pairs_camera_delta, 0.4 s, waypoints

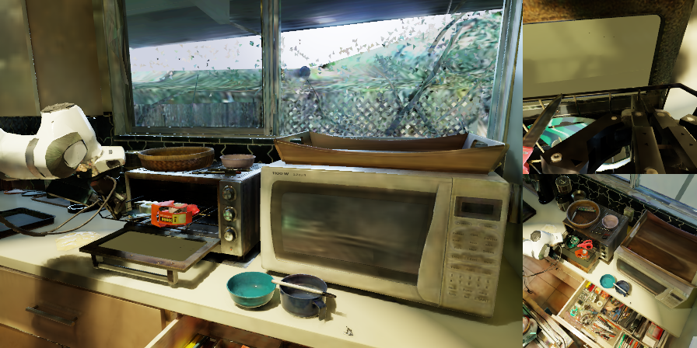R -417 118 931, 11 78 61, -91 -18 38, 3. Camera 436, -1 -98 -19

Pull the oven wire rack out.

position x=-3 y=+3 z=-10 rotation rx=-1.2 ry=-0.1 rz=+0.4 grip=-3
